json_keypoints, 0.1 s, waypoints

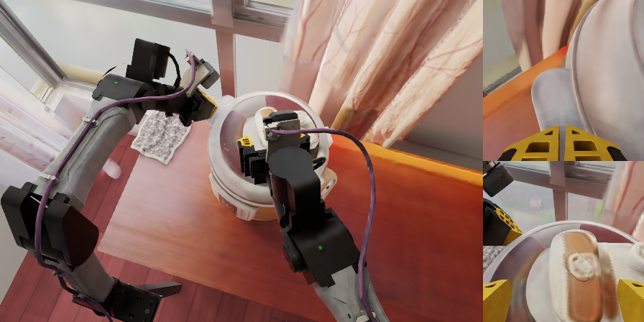R 398 24 321, 80 43 -42, 47 -88 -2, 71. L 484 178 222, 44 -62 -65, -63 -73 27, 0. Camera 151 -2 839, 34 11 -93, 31 -95 0
{"right": {"points": [302.5, -27.9, 371.6, 377.2, 64.0, 322.0, 419.5, -16.6, 320.1]}, "left": {"points": [430.5, 252.3, 299.5, 477.3, 170.7, 224.3, 489.9, 185.3, 218.9]}}

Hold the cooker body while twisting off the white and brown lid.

{"right": {"points": [316.7, -26.1, 350.5, 394.4, 66.1, 307.0, 436.5, -13.3, 306.7]}, "left": {"points": [423.6, 249.8, 290.2, 471.5, 169.7, 214.2, 483.7, 184.6, 208.8]}}
